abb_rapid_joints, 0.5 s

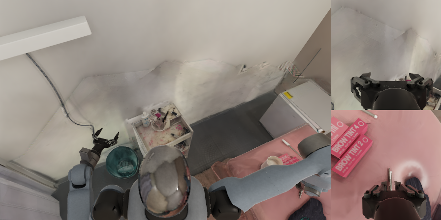R joints -81 -40 -40 100 139 -2 -7, 99 -750 255, 4 -35 -93, -57 -78 27, 21. L joints 96 -63 -71 -135 -41 35 24, 418 317 427, 92 -28 -27, -28 -96 3, 103. Camera -101 -11 1398, 55 1 -83, -2 -100 -2
T_ROB_R: MoveAbsJ [-81.0,-40.3,-39.7,99.7,138.6,-2.4,-6.7], vmax, fine, tool0;
T_ROB_R: g_MoveTo 21.5;
T_ROB_L: MoveAbsJ [96.3,-62.9,-71.0,-135.3,-40.6,35.4,24.1], vmax, fine, tool0;
T_ROB_L: g_MoveTo 103.2;

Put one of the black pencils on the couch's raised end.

T_ROB_R: MoveAbsJ [-80.0,-44.3,-40.2,102.1,139.2,-3.5,-7.6], vmax, fine, tool0;
T_ROB_R: g_MoveTo 21.9;
